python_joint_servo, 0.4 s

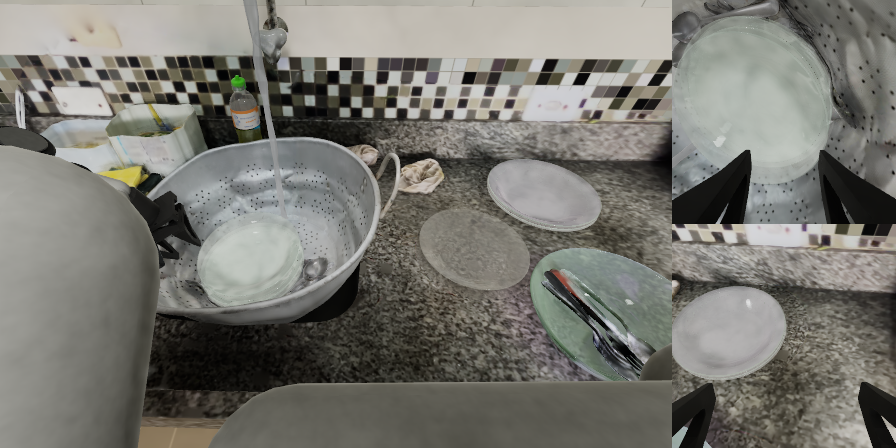R joints 36 58 80 -121 59 56 -38, 421 -520 216, 88 8 -47, 9 -100 0, 89. L joints -33 77 -35 -94 -46 -62 -29, 445 323 60, 13 -36 -92, -33 86 -38, 43. Torso joints 707. Base. Camera 63 57 509, 70 0 -72, -1 -100 0
right.servo_j([0.635, 1.004, 1.395, -2.114, 1.029, 0.971, -0.660])
right.gripper.move(0.089)
left.servo_j([-0.584, 1.339, -0.615, -1.642, -0.805, -1.074, -0.513])
left.gripper.move(0.043)
torso.move(0.707)
base.move(0.000, 0.000, 0.000)

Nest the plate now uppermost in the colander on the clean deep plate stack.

left.servo_j([-0.562, 1.331, -0.607, -1.629, -0.850, -1.078, -0.493])
left.gripper.move(0.044)
